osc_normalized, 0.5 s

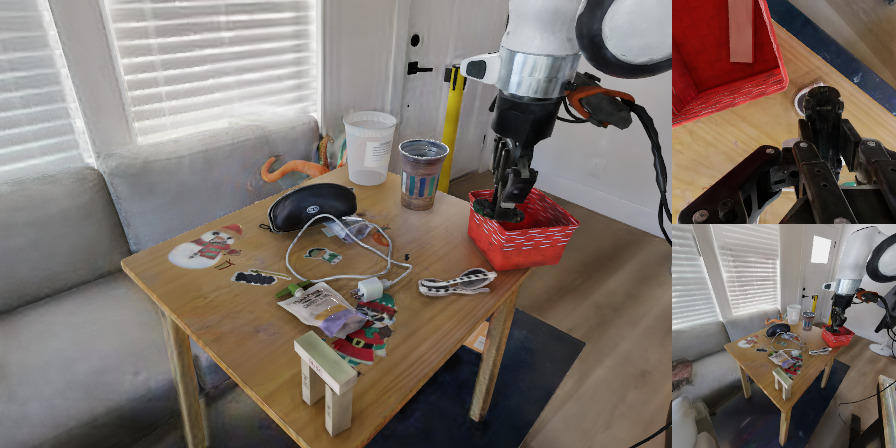R 443 -1 139, 1 -5 -100, -46 89 -5, 25. Camera 328 586 445, 48 -70 -52, -82 -57 1

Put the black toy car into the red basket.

[-0.013, -0.451, -0.004, -0.043, -0.023, -0.075, 0.99]
